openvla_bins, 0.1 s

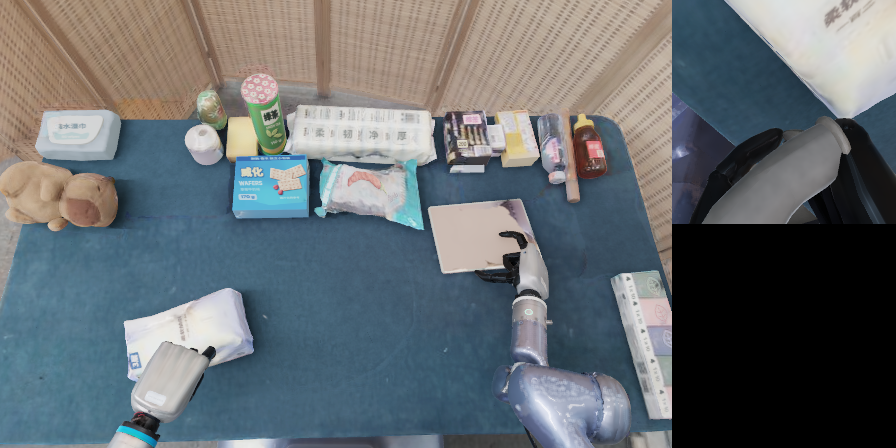R 329 64 895, -71 -34 62, 57 -79 21, 92, tips -34 79 129, -50 158 131, -43 84 83, -61 79 76, -72 80 61. L -232 256 730, 33 31 89, 37 -91 18, 0, tips 10 101 105, 33 111 136, 29 76 82, 46 82 73, 59 83 56. Camera 874, 1 -36 -93

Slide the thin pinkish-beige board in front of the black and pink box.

128 122 131 127 128 128 254 128 128 128 128 128 128 128 128 128 128 128 128 128 128 128 129 134 132 123 129 119 0 128 128 128 128 128 128 128 128 128 128 128 128 128 128 128
